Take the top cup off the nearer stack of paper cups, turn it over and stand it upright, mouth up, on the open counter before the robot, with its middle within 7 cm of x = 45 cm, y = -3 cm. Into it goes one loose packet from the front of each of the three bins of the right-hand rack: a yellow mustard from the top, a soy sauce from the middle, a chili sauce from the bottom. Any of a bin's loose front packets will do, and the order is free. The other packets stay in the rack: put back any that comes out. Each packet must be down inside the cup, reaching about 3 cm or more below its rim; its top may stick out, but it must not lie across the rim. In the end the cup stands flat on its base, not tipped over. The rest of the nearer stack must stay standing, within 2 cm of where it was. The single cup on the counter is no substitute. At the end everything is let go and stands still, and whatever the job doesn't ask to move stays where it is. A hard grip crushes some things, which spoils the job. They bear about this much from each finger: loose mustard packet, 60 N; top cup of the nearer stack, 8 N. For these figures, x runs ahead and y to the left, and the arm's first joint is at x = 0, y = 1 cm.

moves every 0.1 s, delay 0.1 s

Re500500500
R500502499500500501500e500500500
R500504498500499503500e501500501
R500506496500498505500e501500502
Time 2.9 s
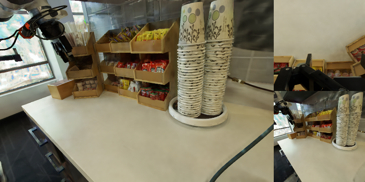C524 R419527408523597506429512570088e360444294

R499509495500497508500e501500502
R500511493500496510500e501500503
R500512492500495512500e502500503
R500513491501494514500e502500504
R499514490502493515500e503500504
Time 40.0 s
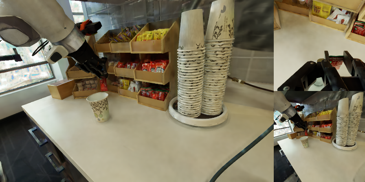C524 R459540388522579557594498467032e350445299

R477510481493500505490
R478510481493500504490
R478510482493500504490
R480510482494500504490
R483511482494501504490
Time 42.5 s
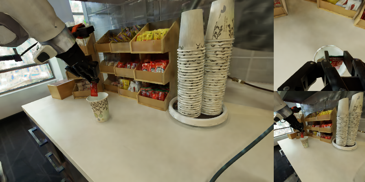C524 R451543383518584552595499468032e341448299

hold
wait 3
R501504499499500500490
R500509499498500501490
R500523499495500502490
R500535499492500502490
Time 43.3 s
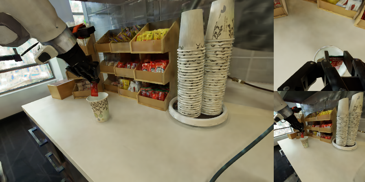C524 R451544383517584552595500468032e343448299

R500542499491500502490
R501543499492500502490
R501538499493500501490
R501526498495500500490
R501521498496500500490
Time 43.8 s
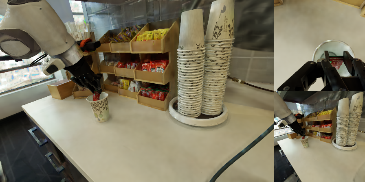C524 R451556383515588546595501468032e350446304

R501517499497499499490
R501516499
R500515499
R499514499
R499511499
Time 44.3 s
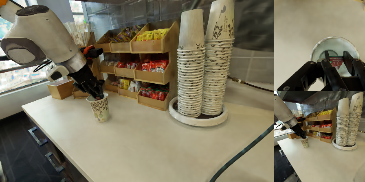C524 R451562383514589544595501468032e356445305

R499511499
R498511500
R498510500
R498507500
R498505500
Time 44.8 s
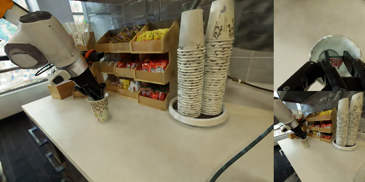C524 R452565383514589544595501468032e359444306

R498503500499500499514
R498501500499500499506
R498501500499500499506
R498501500
R498501499
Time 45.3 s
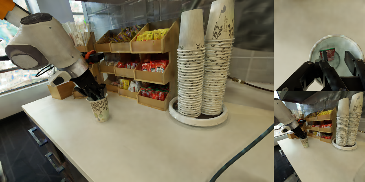C524 R451566383514589543595500469038e360444307

R499501498
R499501497
R499501497
R499500498
hold
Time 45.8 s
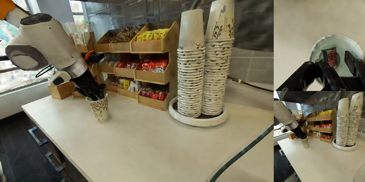C524 R451566383514589543595500469038e360444307

hold
hold
hold
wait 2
R499493498
R499488498
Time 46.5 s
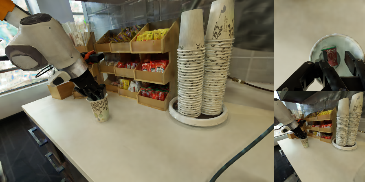C524 R451566383515589543595500468038e359445307

R501473496501500499500
R503461495501500499500
R513448494503502498507
R523438495505504497507
R536436497508506496506
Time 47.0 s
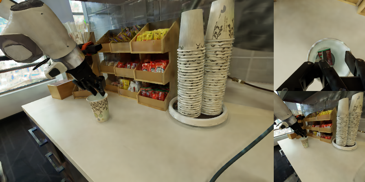C524 R454556382519588545594498465042e351446305

R545437499510508496500
R552441501512509496500
R555444503513509496500
R558445506514509496500
R560445507515509495500
